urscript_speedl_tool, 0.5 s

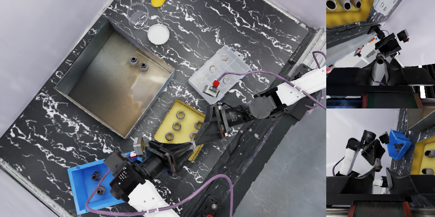R 103 808 22, -96 3 -26, -2 98 18, 38. L 70 794 -6, 68 46 58, -20 -64 74, 25. Camera 1027, 0 99 14, 100 0 0

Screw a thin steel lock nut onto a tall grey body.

speedl(in_tool([0.000, 0.000, 0.000, 0.00, 0.01, 0.00]), a=5) # right
rq_move(150) # right
speedl(in_tool([-0.004, -0.002, 0.002, 0.00, -0.03, -0.04]), a=5) # left
rq_move(255) # left
